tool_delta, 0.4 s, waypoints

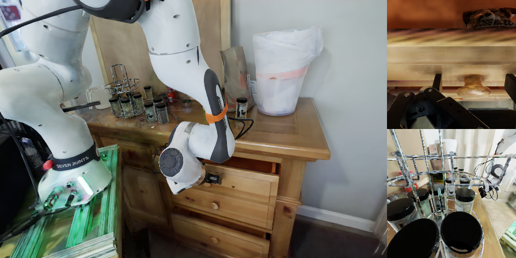R 0 536 592, 26 75 61, 92 0 -39, 79. Camera 357, -5 45 89, 99 10 0

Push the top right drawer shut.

R539500542501508500499
